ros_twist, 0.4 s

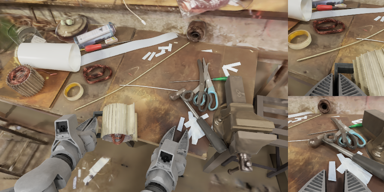R 553 -219 42, 82 -25 -52, -29 -96 1, 33. L 570 102 78, 72 11 -68, 14 -99 0, 7. Base. Camera 341 -201 687, 48 17 -86, 9 -99 -14

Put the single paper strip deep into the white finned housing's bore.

right_twist: {linear: {x: 0.021, y: -0.003, z: -0.013}, angular: {x: 0.00, y: -0.01, z: 0.01}}
right_gripper: {position: 0.033}
left_twist: {linear: {x: 0.000, y: 0.000, z: 0.000}, angular: {x: 0.00, y: 0.00, z: 0.00}}
left_gripper: {position: 0.000}
cmd_vel: {linear: {x: 0.000, y: 0.000}, angular: {z: 0.000}}
